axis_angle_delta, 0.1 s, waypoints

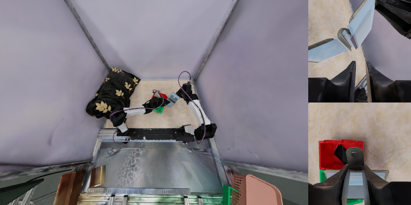R 346 -240 248, 78 3 -63, -36 -80 -49, 20. L 261 -141 220, 59 -77 -24, -25 -46 85, 15. Camera -165 -26 972, 49 3 -87, 0 -100 -4

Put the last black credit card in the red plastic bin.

right position: 0.0 0.0 0.0; rotation: 0.98 0.21 0.01 0.2; gripper: 0.0
left position: 0.6 -1.2 -0.9; rotation: -0.67 -0.18 0.72 1.8; gripper: 1.6
